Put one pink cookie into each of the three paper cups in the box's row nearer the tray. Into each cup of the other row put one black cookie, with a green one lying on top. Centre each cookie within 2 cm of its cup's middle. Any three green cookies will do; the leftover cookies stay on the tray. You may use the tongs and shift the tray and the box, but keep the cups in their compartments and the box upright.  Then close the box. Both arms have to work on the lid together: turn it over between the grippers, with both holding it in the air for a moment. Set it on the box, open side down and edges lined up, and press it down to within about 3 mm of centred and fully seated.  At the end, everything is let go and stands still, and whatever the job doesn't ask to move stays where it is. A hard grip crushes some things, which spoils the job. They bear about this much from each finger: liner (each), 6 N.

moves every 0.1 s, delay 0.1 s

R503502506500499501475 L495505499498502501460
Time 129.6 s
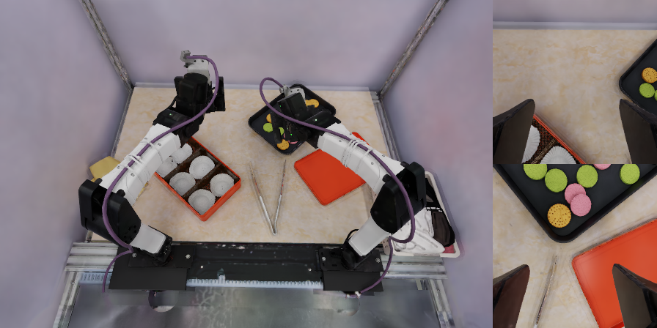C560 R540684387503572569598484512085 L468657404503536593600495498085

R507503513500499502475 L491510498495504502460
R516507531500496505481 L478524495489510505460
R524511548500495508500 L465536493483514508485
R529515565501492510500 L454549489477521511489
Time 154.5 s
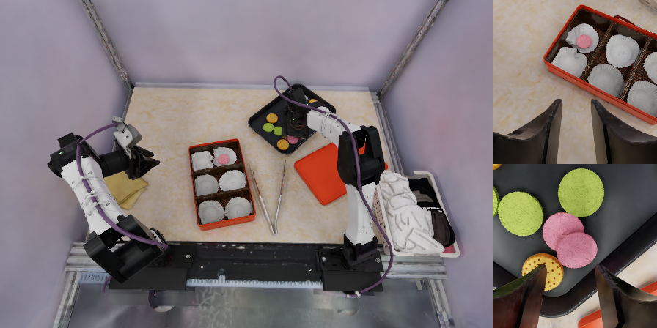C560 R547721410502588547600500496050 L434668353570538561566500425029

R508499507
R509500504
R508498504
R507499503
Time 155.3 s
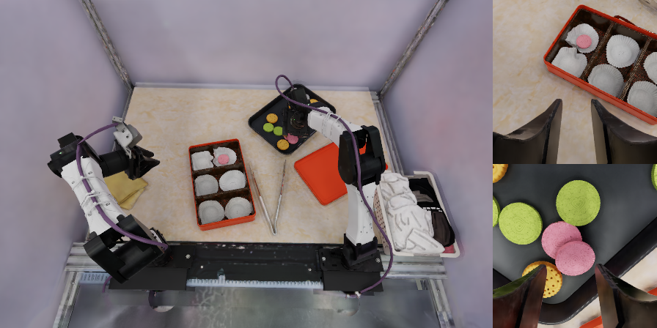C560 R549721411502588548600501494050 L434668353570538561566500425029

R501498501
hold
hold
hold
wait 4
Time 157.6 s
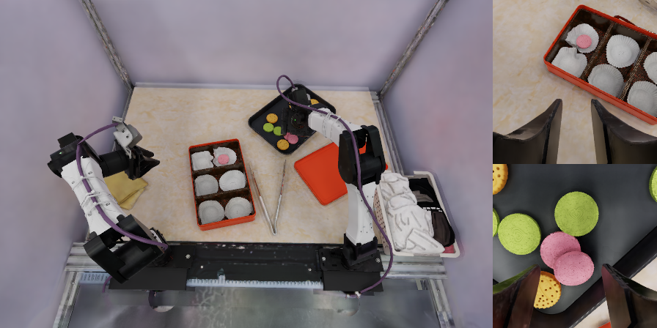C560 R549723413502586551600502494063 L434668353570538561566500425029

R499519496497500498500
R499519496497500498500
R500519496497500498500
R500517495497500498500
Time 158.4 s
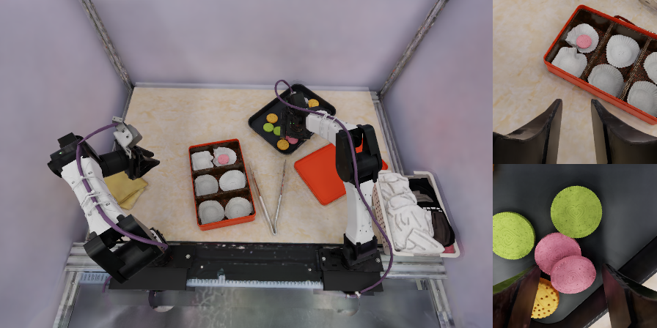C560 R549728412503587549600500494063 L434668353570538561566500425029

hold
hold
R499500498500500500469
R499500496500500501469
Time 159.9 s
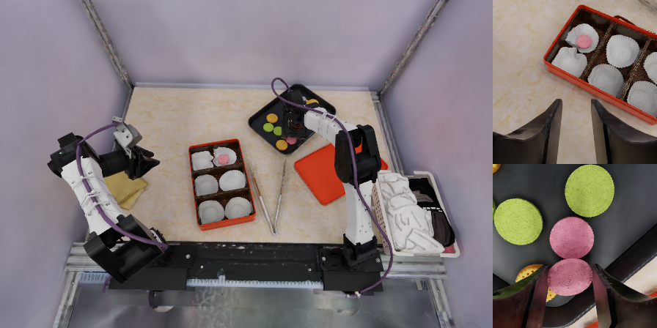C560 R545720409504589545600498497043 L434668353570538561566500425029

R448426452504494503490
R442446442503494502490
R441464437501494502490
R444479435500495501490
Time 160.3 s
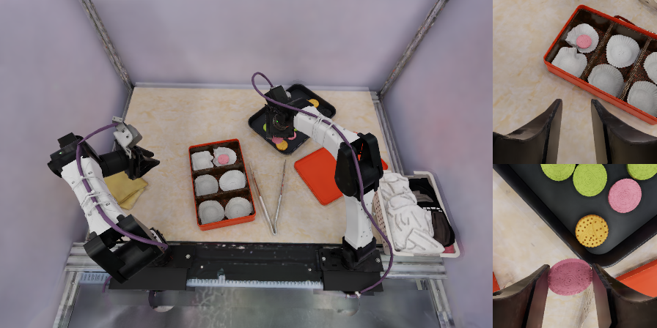C560 R527706397497587549600499507043 L434668353570538561566500425029

R447487435499496500490
R449489438500497501490
R448488441501497502490
R452495447502498502490
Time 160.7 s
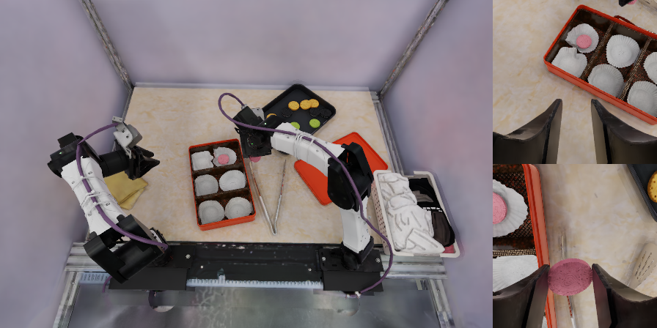C560 R506706376492588547598499518043 L434668353570538561566500425029

R457502452501499501490
R471506468
R482508482500502499490
R492502496501504500490
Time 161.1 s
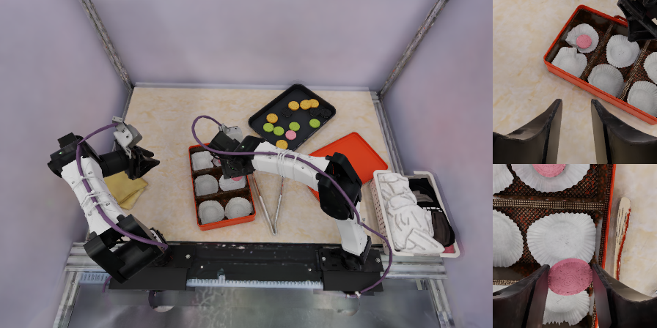C560 R491709360489588546597499525043 L434668353570538561566500425029

R496494503502504501490
R497489505502503502490
R496488504502502502490
R496488504502502502490
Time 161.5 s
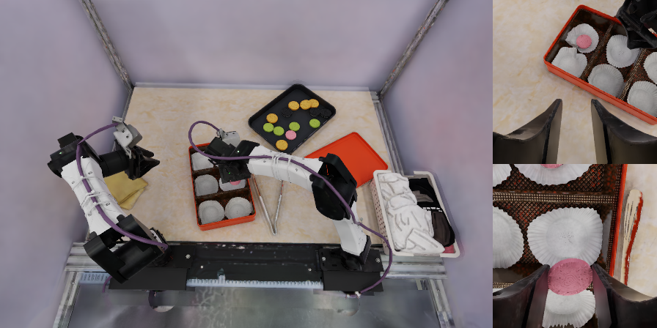C560 R490712358491588546597498524043 L434668353570538561566501425029

R496488504502502502490
R496488504502502502490
R497488504502502502490
R498490503
R500494501
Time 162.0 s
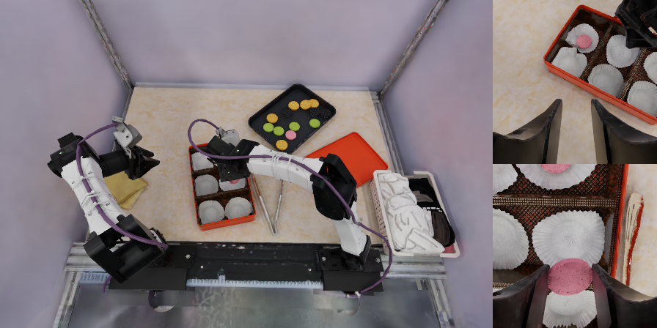C560 R489710359489588547597500523043 L434668353570538561566501425029

R502497499
R502498499
R502498499
hold
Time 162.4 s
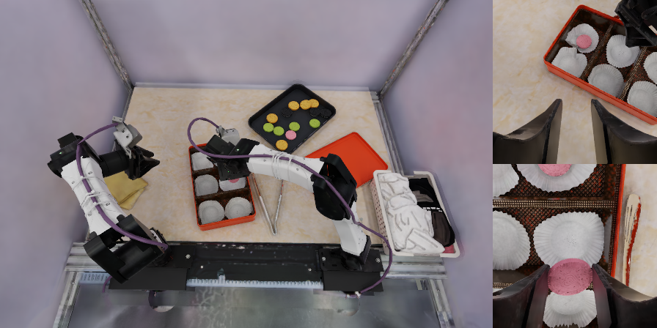C560 R489709359490587547598499522043 L434668353570538561566501425029

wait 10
R499504501
R499510502
R498521503
R498530504
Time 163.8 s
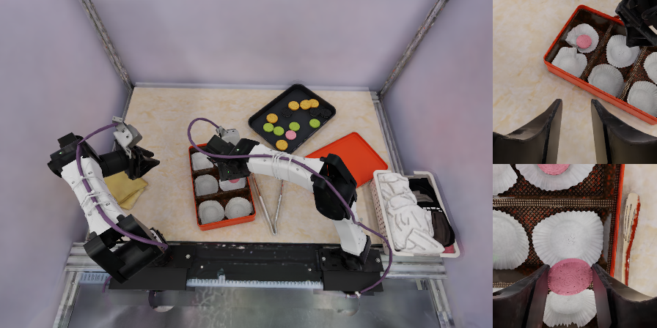C560 R489709359490587548598499522043 L434668353570538561566501425029

R499536503
R500535504
R499534504
R500534504
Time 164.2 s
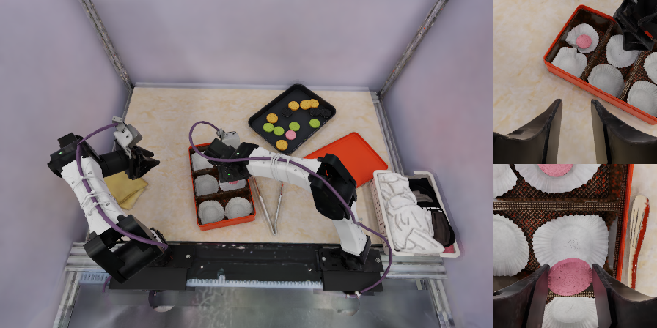C560 R488714360488587549598501522043 L434668353570538561566501425029

R502534504
R503532503
R503531503
R504530503
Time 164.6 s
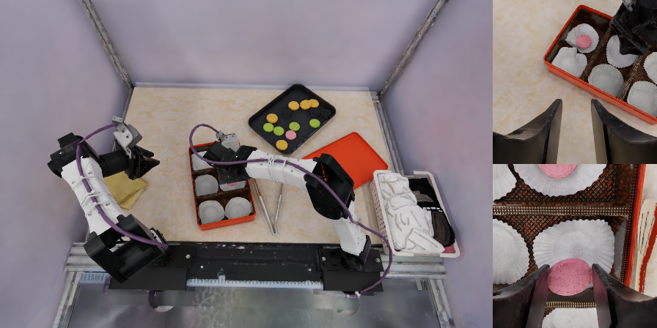C560 R487718360488586549598502522043 L434668353570538561566501425029

R505528503498500498490
R506528502498500497490
R506527503498500497490
R505525502498500497490
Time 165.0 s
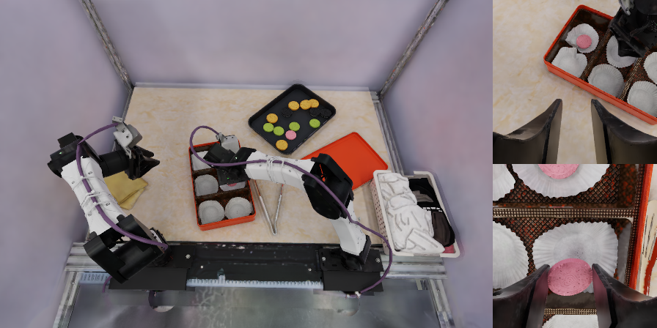C560 R487719360487586549598502522043 L434668353570538561566501425029

R506525502498500497490
R507524501497500497490
R507523501497500496490
R507522502497500496490
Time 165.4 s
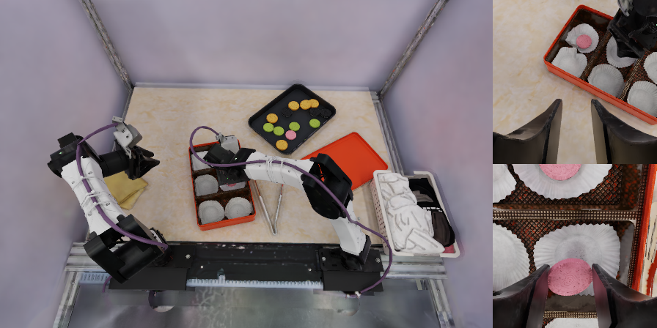C560 R487720361487586549598502522043 L434668353570538561566501425029

R507522501497500497490
R506519500498499497490
R505512501
R500504501
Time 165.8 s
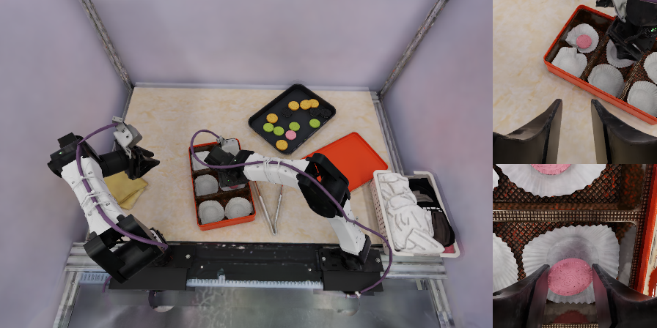C560 R489725360490587548598499522043 L434668353570538561566501425029

R497499501
R497499499
hold
hold
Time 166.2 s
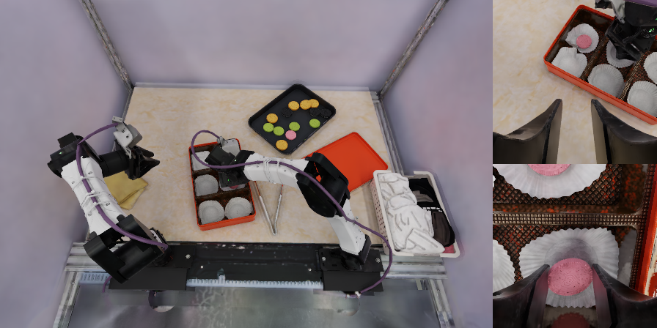C560 R488726361489587548597500522043 L434668353570538561566501425029

hold
hold
R500499500500500500514
R500499500500501500507
R500499500500501500505
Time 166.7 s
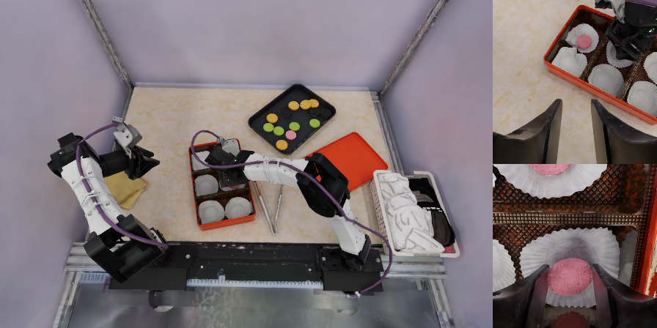C560 R488726361489587548597500522048 L434668353570538561566501425029

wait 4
R501497500
R501496500
R501483498
R501469497
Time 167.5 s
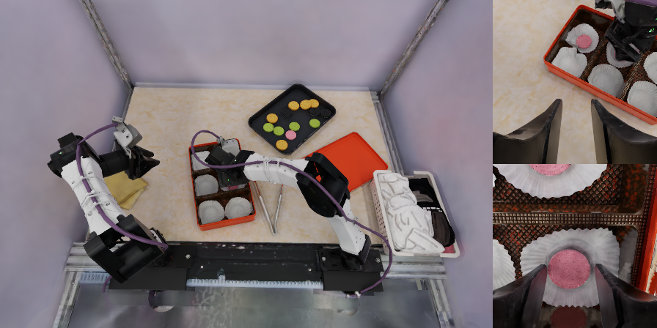C560 R489726361490588547597499522050 L434668353570538561566501425029

R504449498
R506431500
R519427512501499502500
R530427524502499503500
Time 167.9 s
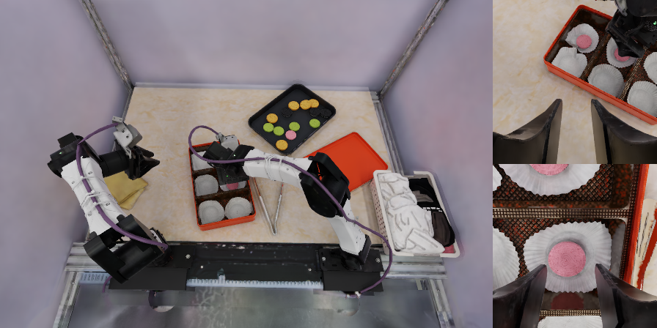C560 R489716361491588546597498522050 L434668353570538561566501425029

R547443542501498502500
R559460556501497501500
R563478560501495501500
R562487558501492501500
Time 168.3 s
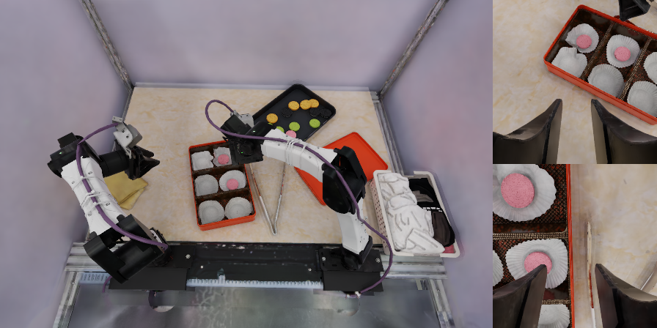C560 R503705375492588547598499519050 L434668353570538561566501425029

R558494555502490502500
R555497555503488503500
R552501556504488504500
R552506557504488503500
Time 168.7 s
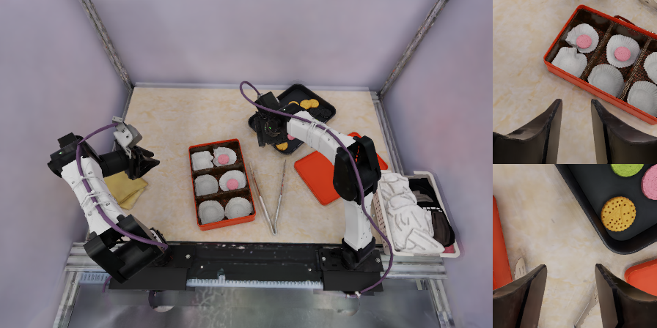C560 R525707393492589545598499520050 L434668353570538561566501425029

R547520553503489503500
R541532551502489502500
R525532541503490502500
R513524534504491503500
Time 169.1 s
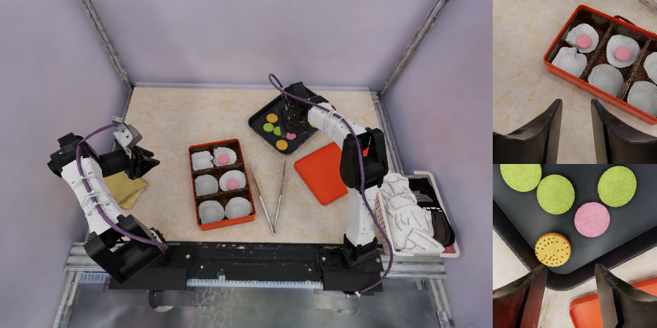C560 R547717409491590542597499523050 L434668353570538561566501425029

R500508525506492503500
R493499521507493504500
R492494518507495504500
R494493515507496503500
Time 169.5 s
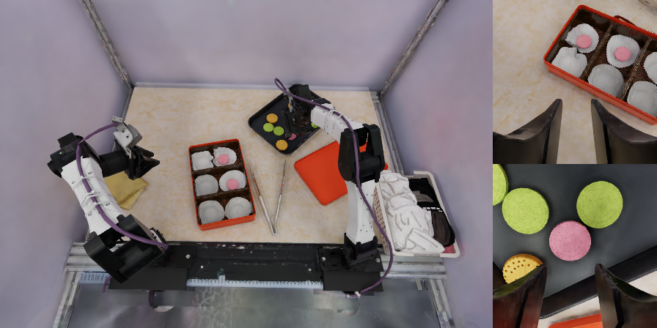C560 R549722412489590542596499526050 L434668353570538561566501425029

R494493513506497503500
R494493511505497503500
R495494509504497502500
R495494508504497502500
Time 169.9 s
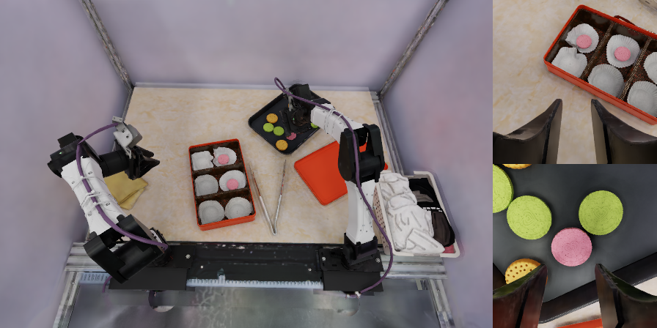C560 R548722413488589544596499528050 L434668353570538561566501425029

R496494509504498502500
R496495508503498502500
R497495506502499502500
R498496505
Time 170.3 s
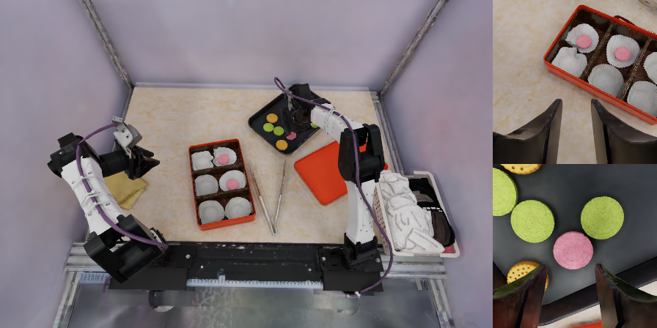C560 R547721415486588545596500529050 L434668353570538561566501425029

R499499502
hold
R500502499
R501502499
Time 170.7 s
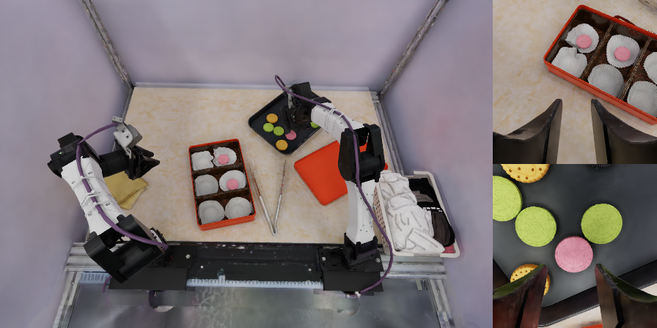C560 R547720416485587547595501530050 L434668353570538561566501425029

R501502499
hold
hold
hold
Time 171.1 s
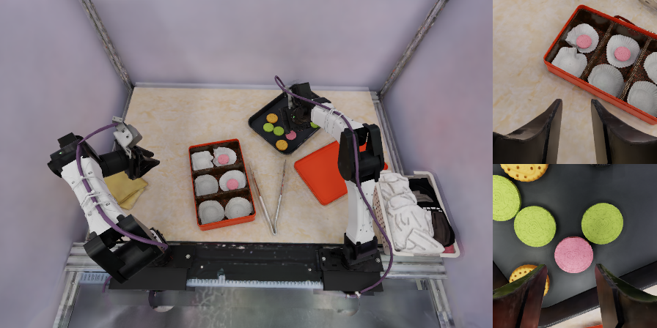C560 R547721416485587546595501530050 L434668353570538561566501425029

R500503500500500500510
R501507500500500500510
R501512500500500500508
R501515501
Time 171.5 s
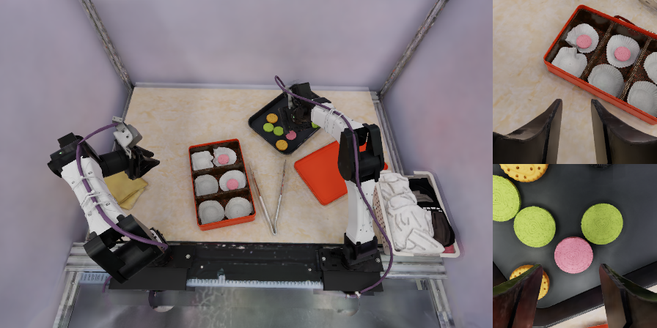C560 R547721416485587546595501530058 L434668353570538561566501425029

R501518500
R501519497
R501519496
R502518495
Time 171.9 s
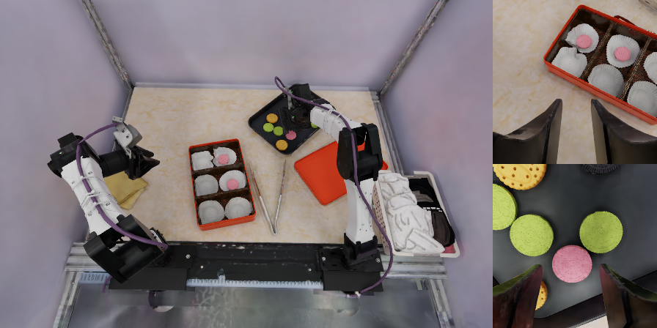C560 R547723418485587548596501529059 L434668353570538561566501425029

R502517494
R503517494
R503517493
R502515493
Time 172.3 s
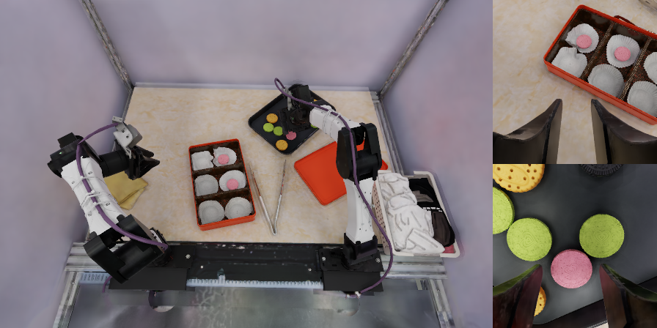C560 R547725418485586548596501529059 L434668353570538561566501425029

R502514492
R502513492
R502512492
R502512492
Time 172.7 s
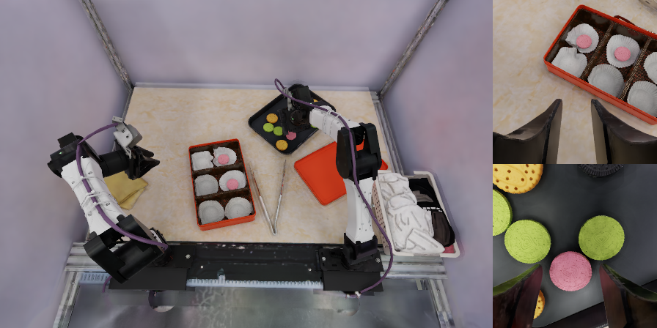C560 R547726419485586548596501529059 L434668353570538561566501425029

R502512492
R502510492
R501506495
R500504497
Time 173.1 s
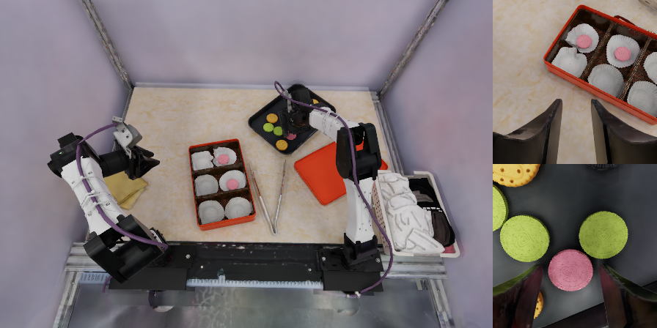C560 R547727417485587547595500530059 L434668353570538561566501425029

R501504496
R501504496
R501504496
R501503494498500499474
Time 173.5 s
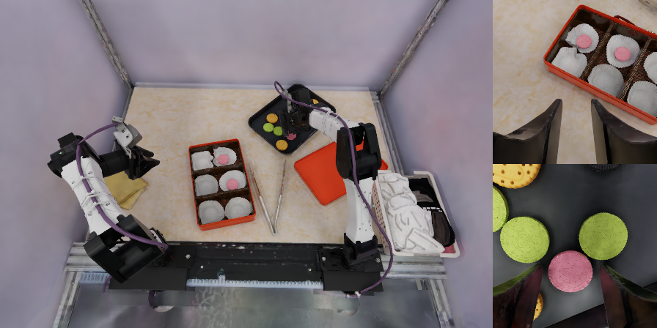C560 R547727418485587548595500530059 L434668353570538561566501425029

R502502493498500499474
R501502493498500500481
R501502492497500500490
R500501492497500500490
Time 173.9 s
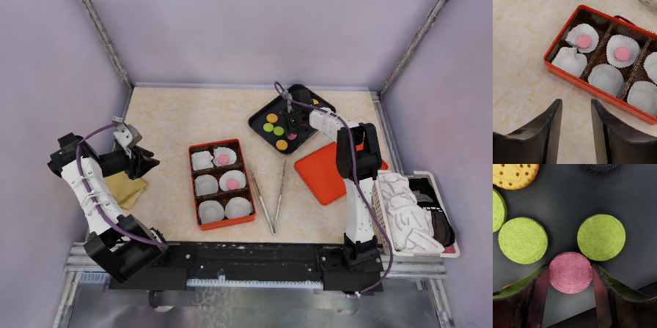C560 R548727418485586548595500530043 L434668353570538561566501425029

R500499492497500500491
R500487492
R500475492
R497456488
R494437483
R483424473
R473412465504500502490
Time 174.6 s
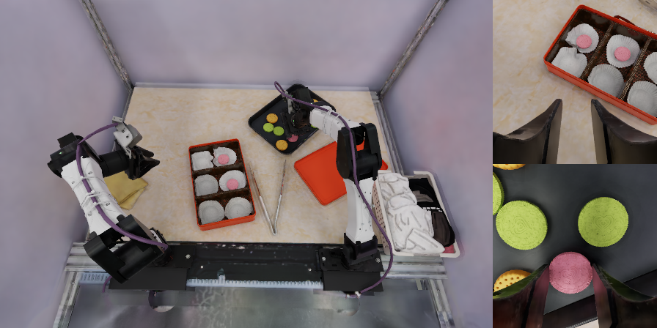C560 R549725413487590541595500530043 L434668353570538561566501425029

R458417449506499502490
R450432435506498502490
R450459422
R454477420501501499490
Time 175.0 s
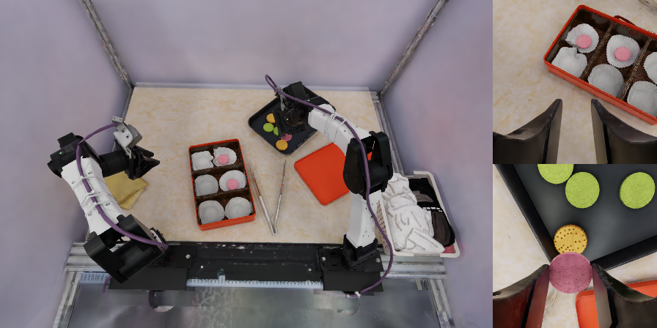C560 R533706396481588544593501536043 L434668353570538561566501425029

R456485423501503499490
R456484427503504500490
R456481429505504502490
R456479430506505503490
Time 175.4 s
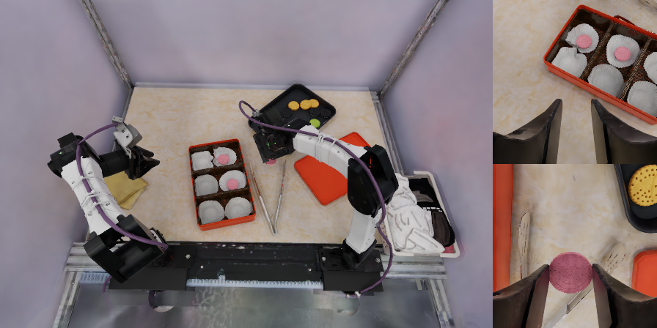C560 R520709373482590539591500540043 L434668353570538561566501425029

R456481431506505503490
R456483432506506503490
R461490436505506502490
R467496439504507502490
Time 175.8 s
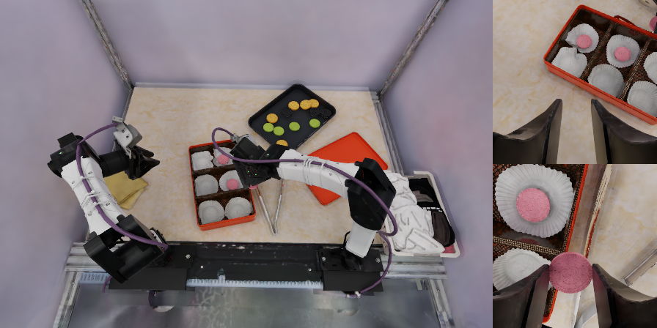C560 R501708347479589540589501545043 L434668353570538561566501425029

R479499457504508501490
R488502472504508499490
R497503488503508498490
R501501495503507498490
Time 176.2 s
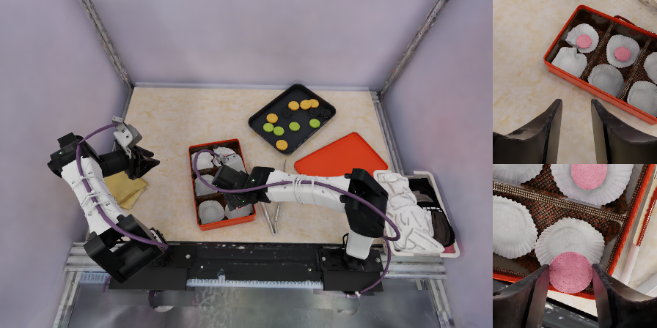C560 R494710334478588541590503543043 L434668353570538561566501425029

R502496499504505498490
R502494499504504498490
R502494499504503498490
R502494499503502498490
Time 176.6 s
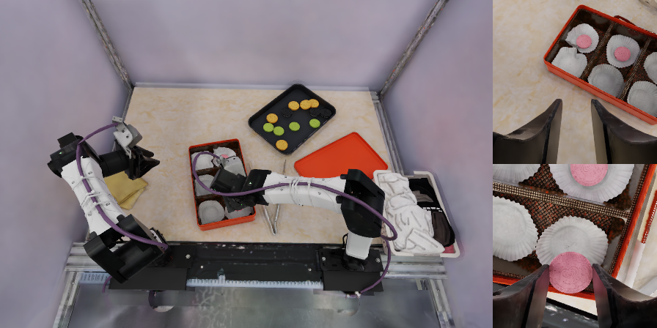C560 R493710334479588542591503540043 L434668353570538561566501425029

R502493500503502498490
R503493500503502498490
R502493500503502499490
R499493501
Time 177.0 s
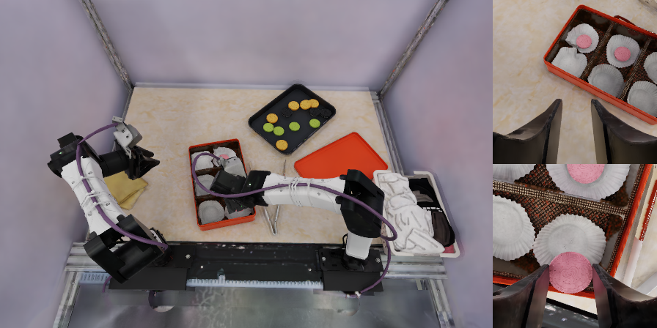C560 R495711333482588543592500540043 L434668353570538561566501425029

R498493502
R497493503
R496494502
R497496501
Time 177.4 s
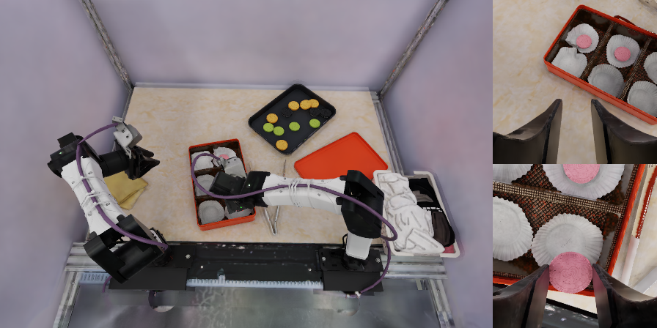C560 R495710334482588545592499538043 L434668353570538561566501425029

R498497500
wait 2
R499504501
R499510501499499500490
R498521503
R497530504498499500490
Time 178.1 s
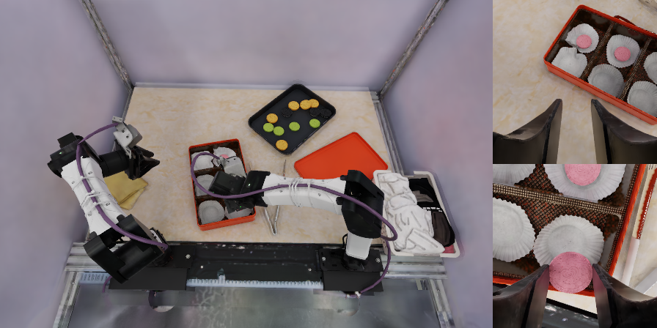C560 R494709334481587545592500538043 L434668353570538561566501425029

R498537504
R502539503497499497490
R502535502496499498490
R502529503497499499490
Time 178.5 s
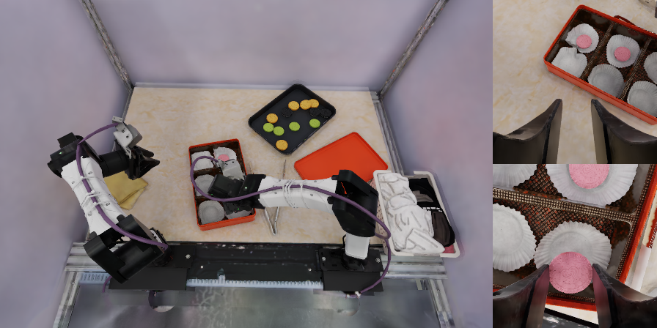C560 R492716334482587545592499538043 L434668353570538561566501425029

R502526503497499499490
R504524502497499499490
R504524501496498498490
R505525500496498498490
